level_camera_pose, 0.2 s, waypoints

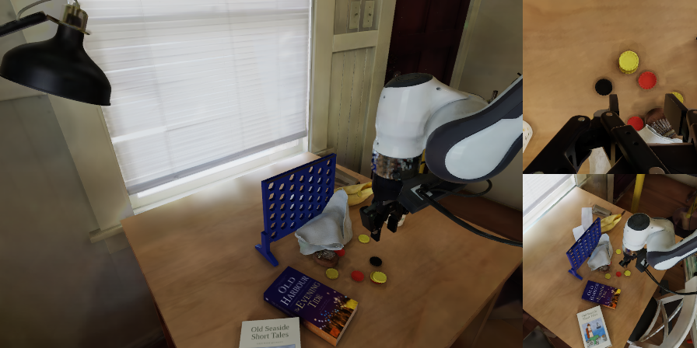R 254 445 525, 5 100 7, -89 8 -45, 48. Camera 605, -3 47 88, 100 6 0
R564611381505600507411508455048

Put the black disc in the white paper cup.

R566621389503600505407504464049
